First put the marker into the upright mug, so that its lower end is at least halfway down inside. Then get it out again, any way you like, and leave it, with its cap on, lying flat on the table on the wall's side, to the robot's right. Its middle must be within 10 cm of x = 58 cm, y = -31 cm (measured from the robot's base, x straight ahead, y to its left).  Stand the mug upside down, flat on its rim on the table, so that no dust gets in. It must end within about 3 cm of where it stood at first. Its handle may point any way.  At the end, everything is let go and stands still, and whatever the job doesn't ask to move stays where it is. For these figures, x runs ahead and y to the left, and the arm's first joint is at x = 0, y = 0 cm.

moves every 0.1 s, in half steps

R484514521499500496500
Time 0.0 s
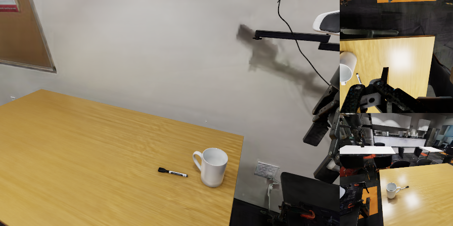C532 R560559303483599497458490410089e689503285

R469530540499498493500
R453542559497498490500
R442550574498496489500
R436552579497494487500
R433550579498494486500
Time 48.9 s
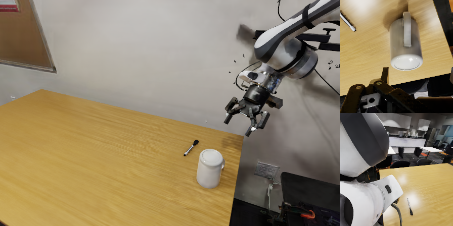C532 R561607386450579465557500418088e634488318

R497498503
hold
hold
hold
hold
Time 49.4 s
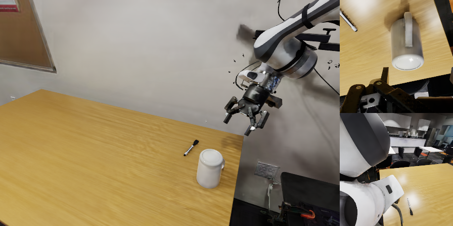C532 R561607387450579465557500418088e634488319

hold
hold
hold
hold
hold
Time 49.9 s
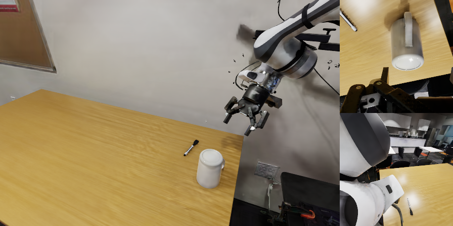C532 R561607387450579465557500418088e634488319

hold
hold
hold
hold
hold
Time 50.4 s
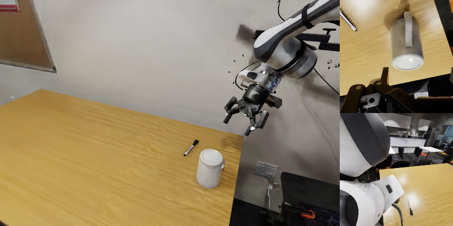C532 R561607387450579465557500418088e634488319

done
